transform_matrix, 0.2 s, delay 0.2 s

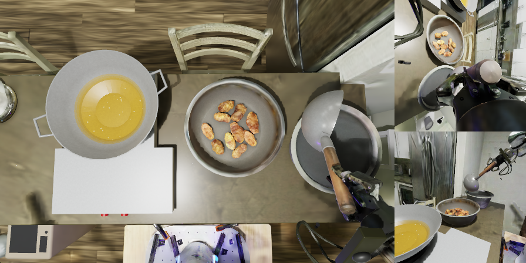R 403 -346 429, 67 28 -69, 71 3 71, 31. Camera 454 -13 1011, 10 1 -99, -1 -100 -1
matrix: -0.218 0.707 0.673 0.403 0.960 0.031 0.279 -0.346 0.177 0.707 -0.685 0.429; gripper: 0.031

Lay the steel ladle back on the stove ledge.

matrix: -0.427 0.710 0.560 0.435 0.904 0.356 0.238 -0.282 -0.031 0.607 -0.794 0.435; gripper: 0.000
